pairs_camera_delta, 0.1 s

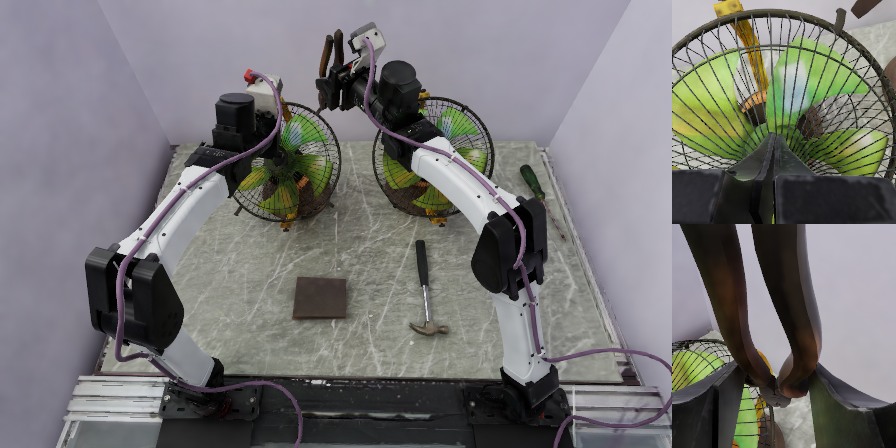R -12 -300 808, -64 -69 34, 77 -55 32, 46. L -127 -188 856, 26 -52 81, 96 20 -18, 0. Camera 872, -3 -57 -82

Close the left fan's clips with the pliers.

R: position x=+1 y=-10 z=-18 rotation rx=+4.3 ry=-1.2 rz=+1.7 grip=-46 | L: position x=-4 y=+8 z=+23 rotation rx=-1.3 ry=-0.5 rz=-0.2
